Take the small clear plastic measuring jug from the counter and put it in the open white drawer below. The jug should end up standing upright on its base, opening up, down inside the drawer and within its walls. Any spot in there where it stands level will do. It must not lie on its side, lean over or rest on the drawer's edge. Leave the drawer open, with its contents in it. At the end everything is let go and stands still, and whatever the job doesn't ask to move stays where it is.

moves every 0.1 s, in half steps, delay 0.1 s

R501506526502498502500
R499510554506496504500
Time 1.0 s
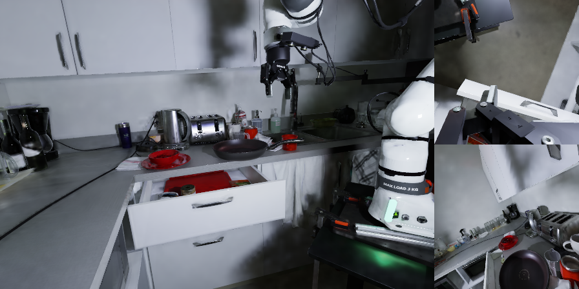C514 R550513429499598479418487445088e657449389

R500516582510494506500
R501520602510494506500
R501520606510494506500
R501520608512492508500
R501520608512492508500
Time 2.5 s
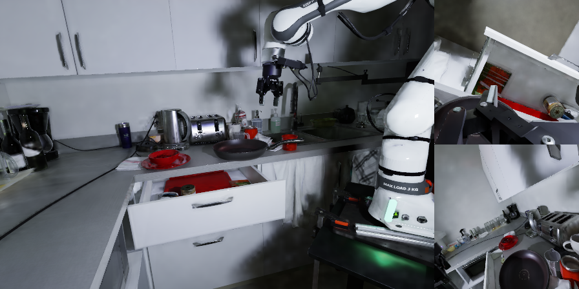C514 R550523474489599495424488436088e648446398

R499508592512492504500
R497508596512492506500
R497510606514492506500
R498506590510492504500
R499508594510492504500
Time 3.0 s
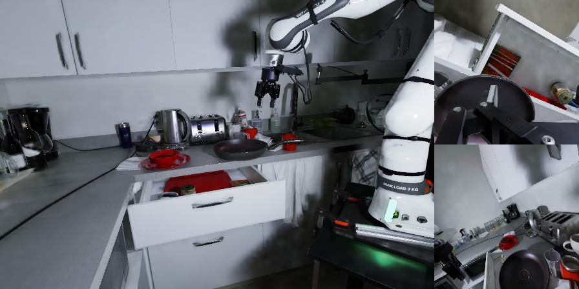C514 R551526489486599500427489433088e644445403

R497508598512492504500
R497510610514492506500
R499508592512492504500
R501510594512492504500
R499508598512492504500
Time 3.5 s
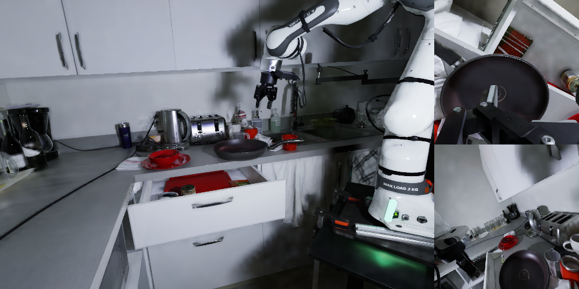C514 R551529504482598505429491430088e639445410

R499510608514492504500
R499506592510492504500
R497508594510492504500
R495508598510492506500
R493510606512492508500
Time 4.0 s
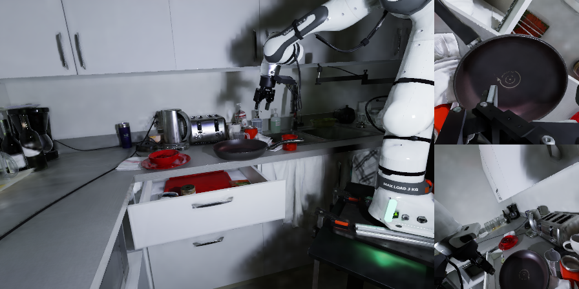C514 R551531519480597511432494427088e634446416

R492508590510492508500
R493510592508492508500
R493512596510492508500
R493512606510492508500
R492510590508494506500
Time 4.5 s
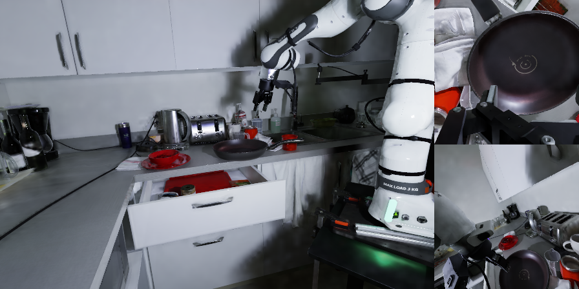C514 R552534534476596516435496425088e628447424

R493514592508494506500
R491516598510494508500
R491518606510492508500
R493514592508494506500
R493518594508494506500
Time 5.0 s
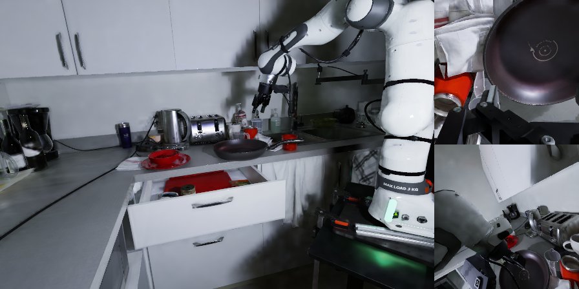C514 R552539548473595519437497423088e623451432

R491522596510494506500
R491526602510494506500
R494522590508494506500
R494522584506494506500
R492518574506494504500
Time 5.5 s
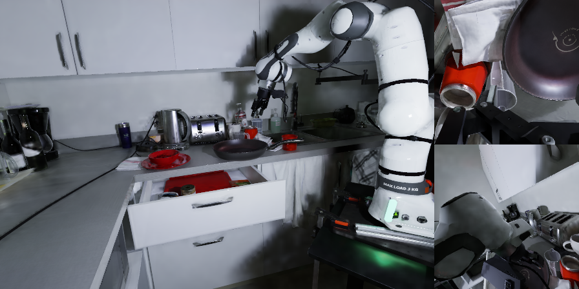C514 R552544562471593521438499421088e618456441

R490514566506496504500
R490510558506496504500
R489506552506496506500
R491504546506496506500
R491502540506496506500
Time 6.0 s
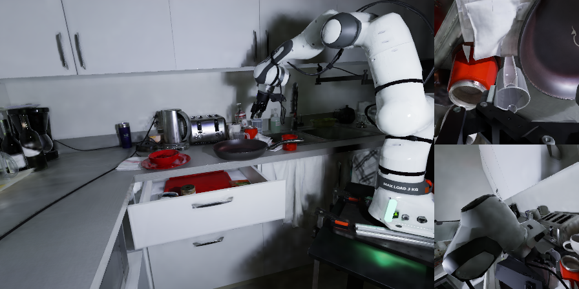C514 R552548569470593523439500421088e615460447

R491500536504496504500
R491500534504496504500
R491500534504496504500
R491498530504496504500
R491496524504498504500
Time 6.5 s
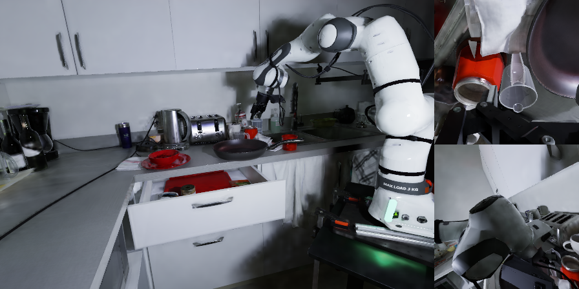C514 R552549573470593523439501420088e614462450

R491494518502498504500
R490492514502498506500
R492492514502498506500
R494492512
R496494512
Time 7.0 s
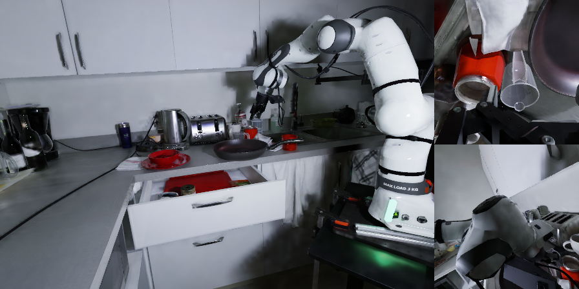C514 R551549574469592524440500420088e613462451

R496496508
R496498506
hold
hold
hold
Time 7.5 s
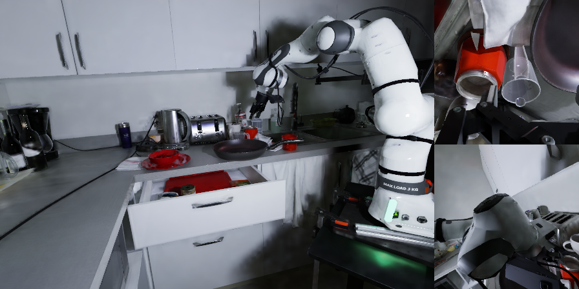C514 R551549576468591524440500420088e613463452

hold
hold
R492524504506504502460
R482548510512506504460
R474572515516508506460
R470588513516510506465
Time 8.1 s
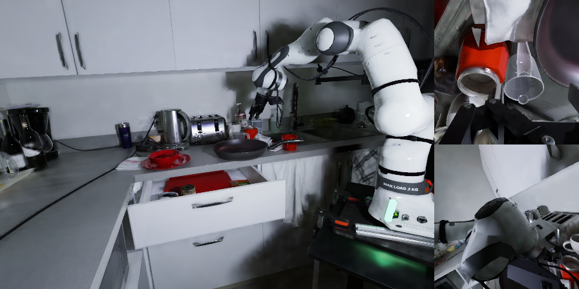C514 R548552578466589530438503421065e612465453

R472582513512508504475
R476572511508504502484
R478558513504502502494
R480546513
R482530512
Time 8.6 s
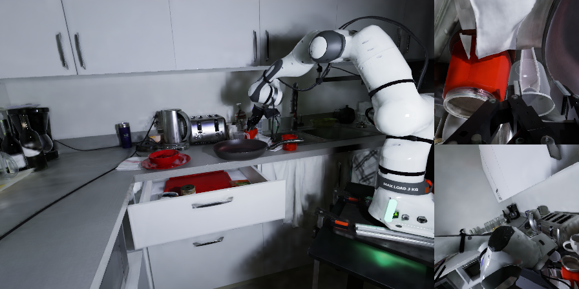C514 R544567581466587535435505424040e608470457

R482524514
R484520514
R486518512
R486518512
R488518510
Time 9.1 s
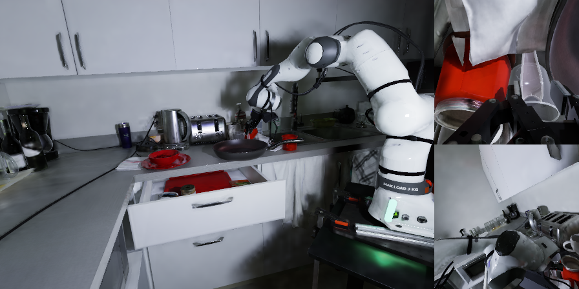C514 R542571583465587535435505424040e606473460

R490512508
R490512508
R490512508
R490508506
R492506504
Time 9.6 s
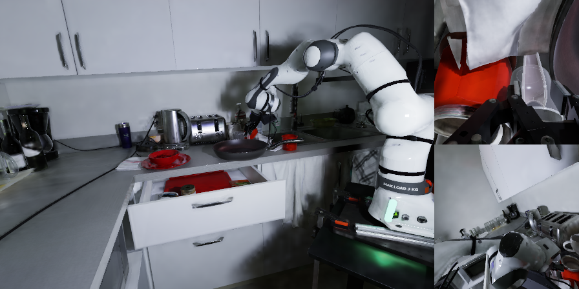C514 R541574584465587535435505424040e605476461

R494502502
R496500502
R496498500
R496498500
R496498500
hold
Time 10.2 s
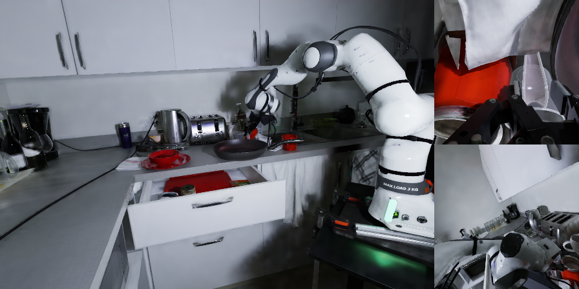C514 R540574584465587536435505424040e605476462

hold
hold
hold
R500500500500500500460
R500500500500500500460
R500500500500500500463
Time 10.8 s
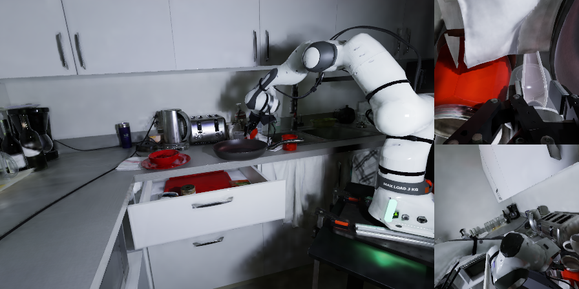C514 R540574585465587536436505424027e605476462

R500500500500500500473
R500500500500500500475
R500500500500500500475
R500500500500500500475
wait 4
R496474502
R492450504
R494416504
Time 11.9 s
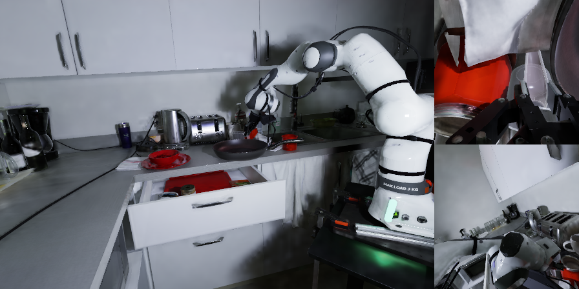C514 R540572586465586536436506424025e605476461

R498392498
R499372470496498496490
R500360444494498494490
R498392412492496494490
R497428390492496494490
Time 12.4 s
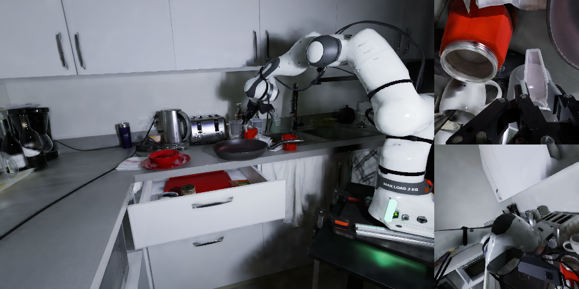C514 R535551585461584537439507421025e607470457

R501464376490494494490
R511488394490498492490
R511498392492496492490
R511502390492496494490
R505502380494494496490
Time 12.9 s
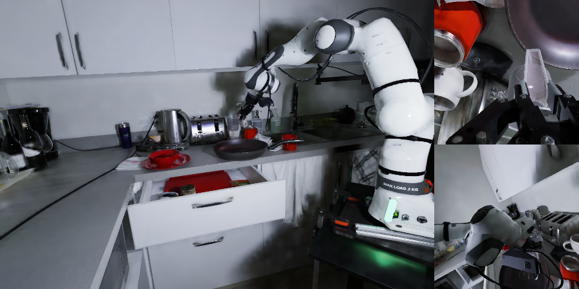C514 R532547570460586533443505418025e610462448

R507498400496496496490
R505496396498496496490
R505496392498494496490
R503498384498492496490
R507498402500494496490
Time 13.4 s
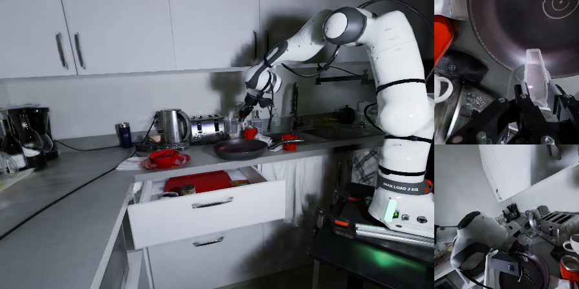C514 R528547555458586529447503415025e613457441

R507498400500494496490
R509498396500492496490
R505498386500490496490
R507498404500492496490
R507496402500492498490
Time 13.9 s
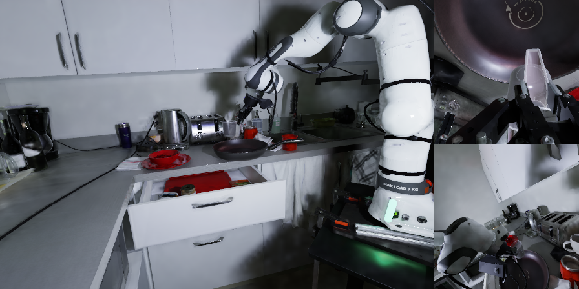C514 R525548539457587526452502412025e616453434

R507498400500492498490
R505498390500490498490
R507498406500492498490
R507498402500492498490
R507498400500492498490
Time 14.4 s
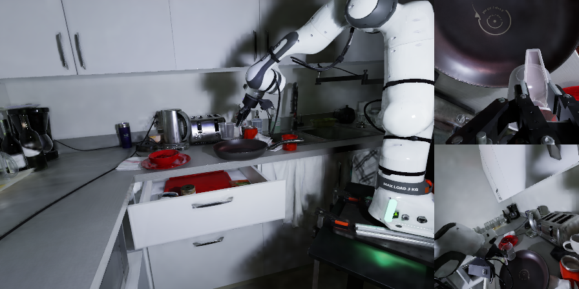C514 R522548525456587523458502409025e619450427

R503500390500492500490
R505500408500494500490
R505502404498494500490
R507506402498494500490
R505510394498494500490
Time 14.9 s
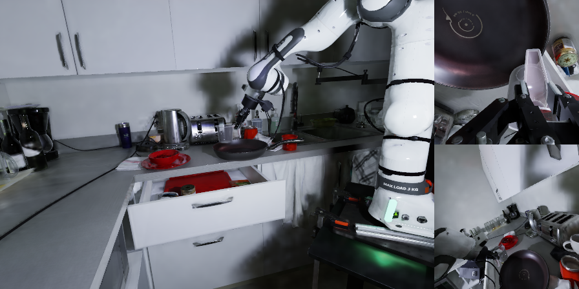C514 R519549511454587520464502407025e622448422

R508508410
R507514408498496500490
R509522408498498500490
R507526404496498502490
R510524416
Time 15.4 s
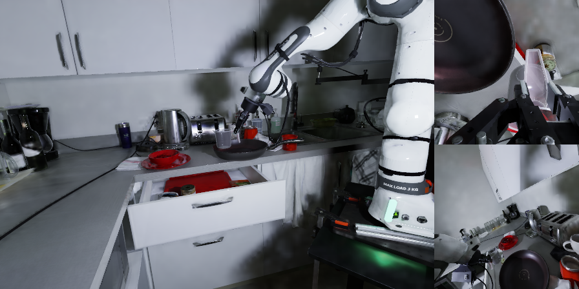C514 R516553496453587517469502405025e624447418

R512524426498498500490
R514522438
R514520444500498500490
R515516450
R515514456
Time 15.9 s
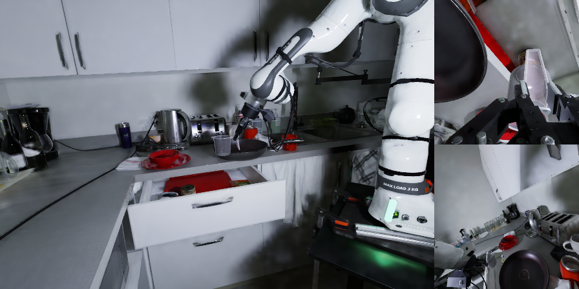C514 R515558486453587515471501404025e624447416

R517510462
R517508466500498500490
R515506468
R515506468
R515506468
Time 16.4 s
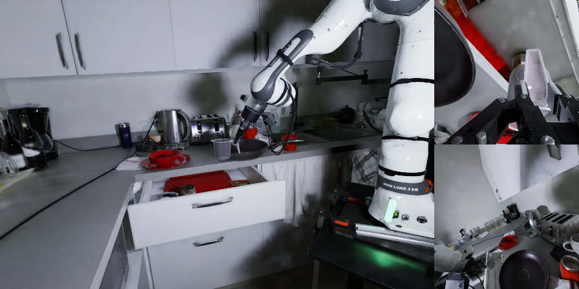C514 R515560482453587514472501404025e624447415

R515504472
R515502478
R516498484
R516496486
R516496486
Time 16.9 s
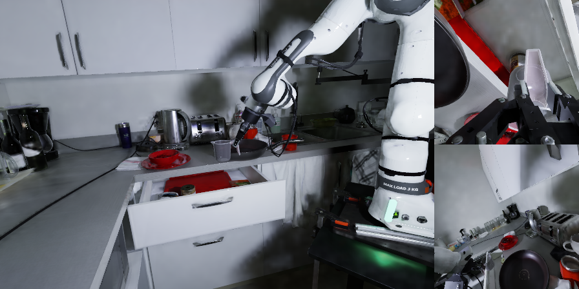C514 R515561480453587514473501404025e624447415

R516496486
R516496488
R512496490
R508496496
R504498500
hold
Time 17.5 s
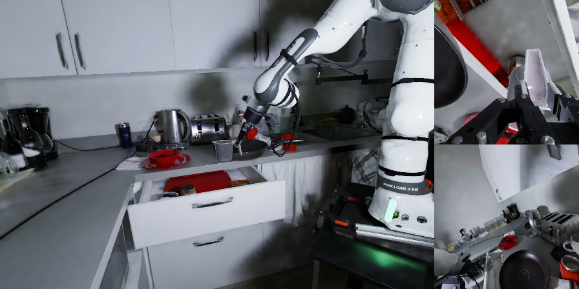C514 R517560478453587514473501404025e626446413

hold
R498502502
R496502500
R496502500
R496502500
R496502500
R496502502
R496502502
R496502502
R496502502
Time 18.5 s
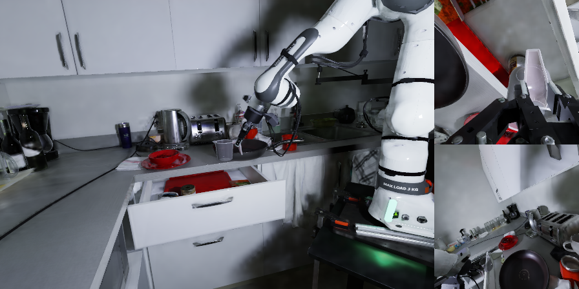C514 R517560478453587515472501404025e626446413

R496502502
hold
hold
hold
hold
hold
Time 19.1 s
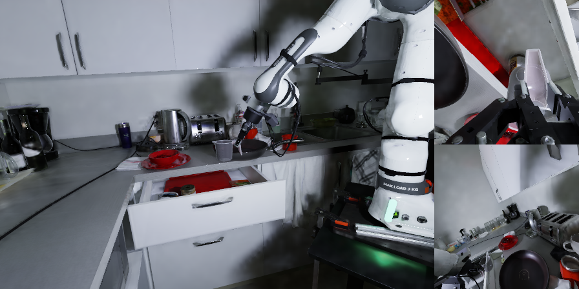C514 R516561479453587514472501404025e625446414

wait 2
R494524502
R486548504
R478574507
R470592511
R468594515
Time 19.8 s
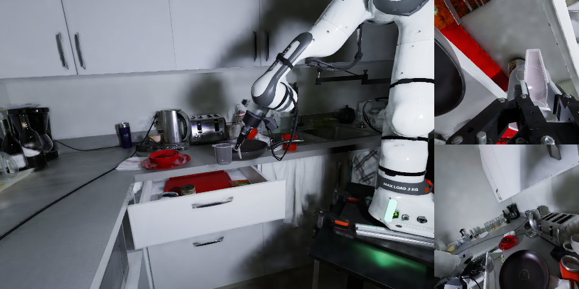C514 R515568478453587514471499404025e620448417

R464596517
R463596519504496502490
R463596519504496502490
R473570521
R475572525
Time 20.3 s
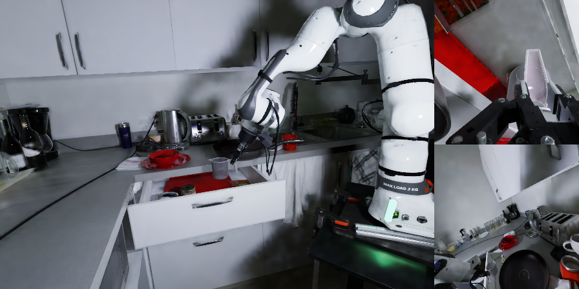C514 R510585479453587513471499404025e606454427

R475574527
R475576525
R475586529
R475592533
R477586533
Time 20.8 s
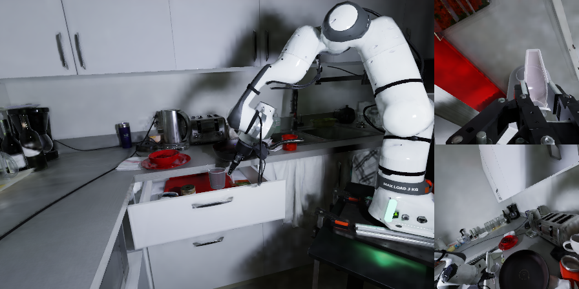C514 R506598482453587513472500404025e598464440

R477584533
R479576531
R481566527
R483554520
R486538516
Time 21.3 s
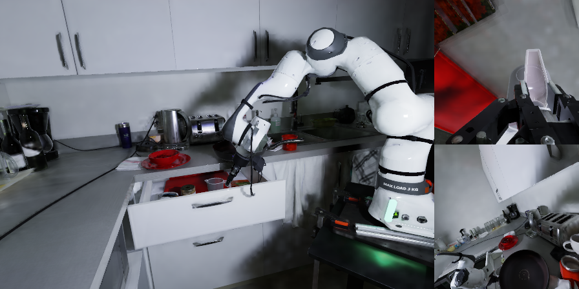C514 R503613486453587513471499404025e596477456

R490528512
R492520508504496500490
R496514506504496500490
R498514506506496500490e507524524
R500512506506496500490e507522524
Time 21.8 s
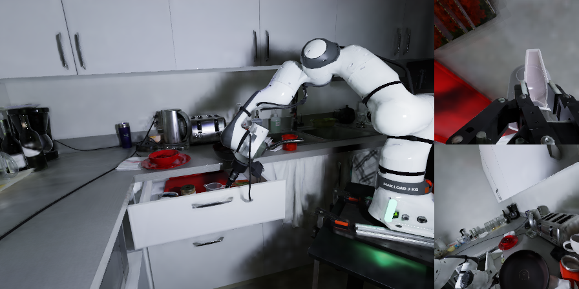C514 R501618487453587513471498404025e594484461

R502514506504496500490
R502514506
R502508506
R502504504
R504504502
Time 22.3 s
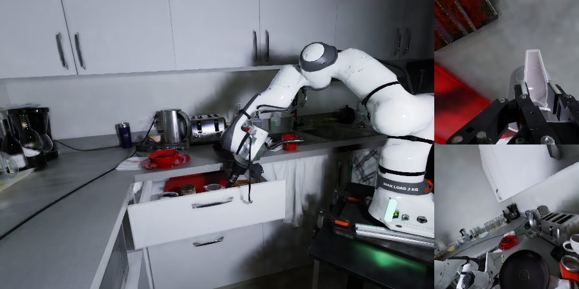C514 R501620488453587513471499404025e594486463

R506504502
R506504500
R506504500
R506504500
R506504502
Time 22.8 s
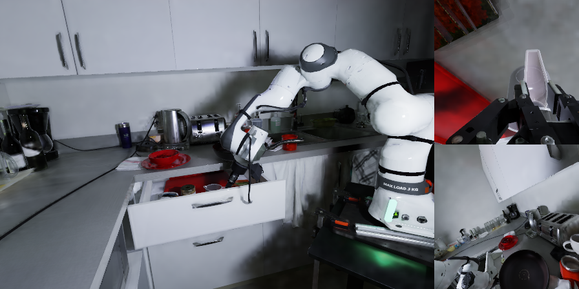C514 R501620488453587514472500404025e595487463

R506504502
R504502500
R504502500502500500528
R504502500502502500528e502504506
R504502498500500500528
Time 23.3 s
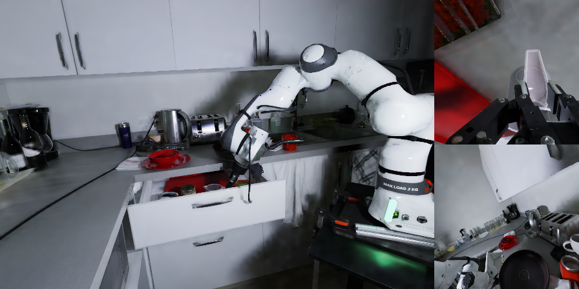C514 R502621488453587514473501404033e595488464

R502498496498500500520
R498490496500502502510
R496486498
R496488498
R500492498
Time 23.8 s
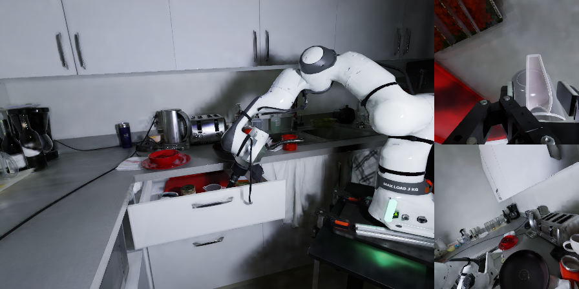C514 R501621488452587514473501404053e596489465

R502494498
R504496500
R504496500
R502496500
R502496500
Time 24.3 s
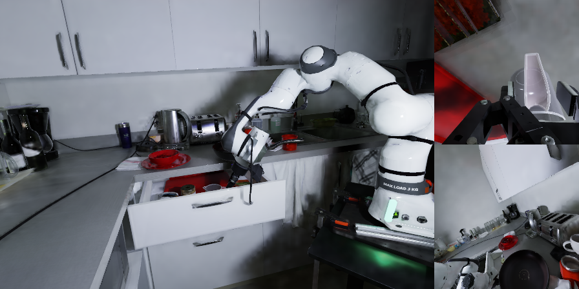C514 R502621488452587514472501404053e596488465

R504472498
R506450494
R512420486
R515398474e507382398
R521376461e510358358
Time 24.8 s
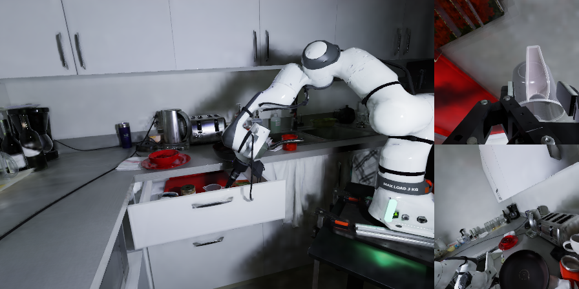C514 R502613488452586516471502404053e597481459

R531364453
R545356451e533350307
R553350455e555364306
R555346458496498500535
R555344456496498502535
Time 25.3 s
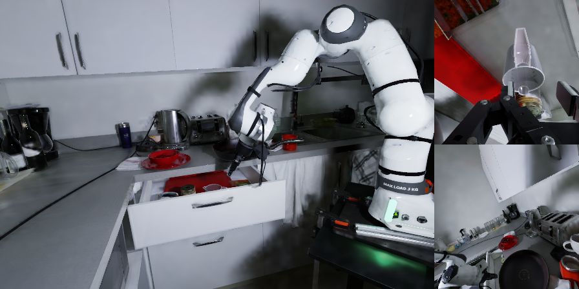C514 R508590483453587517472503404055e602460436

R547392461494498500533
R535440467494498498524
R519478475494498498514
R504500484494496498505
R494506490496496500500
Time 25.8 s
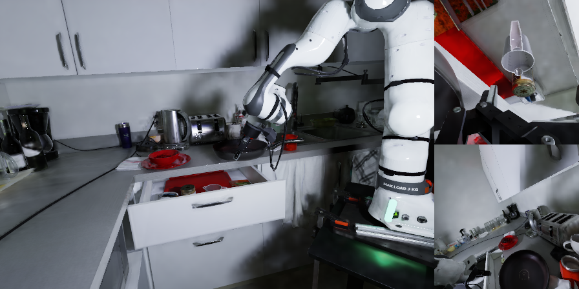C514 R516576479453587516471502404088e614450421

R488504492496496500500
R486500494
R486498496
R486498500
R490498504
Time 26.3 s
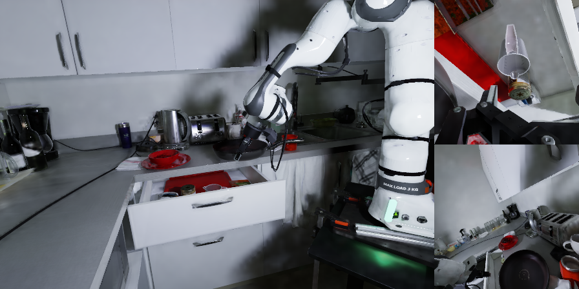C514 R515577478453587514472501404088e614450421

R492500506
R496502504
R498504504
R500504502
hold
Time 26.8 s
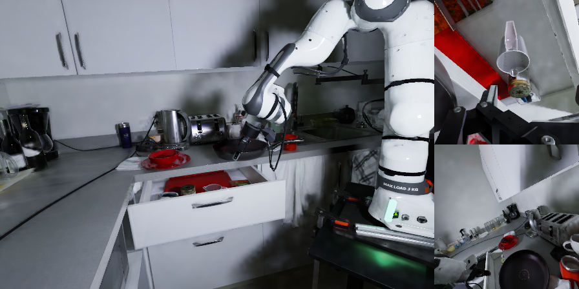C514 R514576478452587514472500404088e613450421

hold
hold
hold
hold
hold
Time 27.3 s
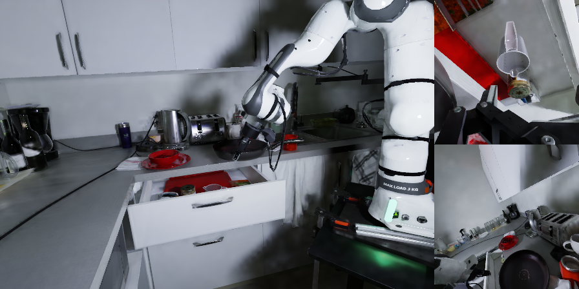C514 R514577478452587514473500404088e613450421

hold
hold
hold
hold
hold
